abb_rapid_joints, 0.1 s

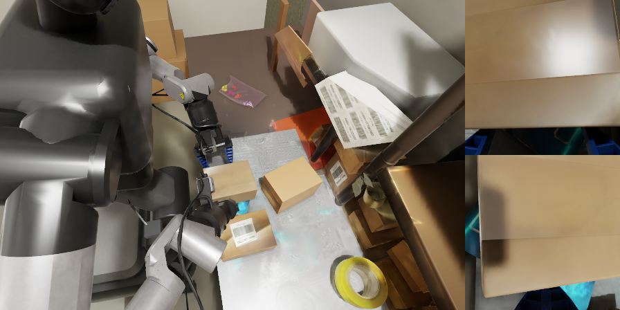R joints 9 -64 37 -132 140 -36 44, 203 -130 88, 28 56 -78, 95 -4 31, 0. L joints -1 37 -40 -126 -142 -60 -46, 210 4 88, 15 -62 -77, -99 -6 -15, 69. Camera 180 -392 807, 10 51 -85, 98 -19 0
T_ROB_R: MoveAbsJ [9.4,-64.2,37.3,-131.6,139.5,-35.5,43.7], vmax, fine, tool0;
T_ROB_R: g_MoveTo 0.0;
T_ROB_L: MoveAbsJ [-0.6,36.5,-39.7,-126.3,-141.9,-60.2,-45.8], vmax, fine, tool0;
T_ROB_L: g_MoveTo 68.9;

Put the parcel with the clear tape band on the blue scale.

T_ROB_R: MoveAbsJ [9.2,-64.5,38.5,-129.7,137.7,-32.5,42.0], vmax, fine, tool0;
T_ROB_L: MoveAbsJ [-0.2,37.0,-40.0,-124.9,-140.8,-57.9,-44.3], vmax, fine, tool0;
T_ROB_L: g_MoveTo 68.2;
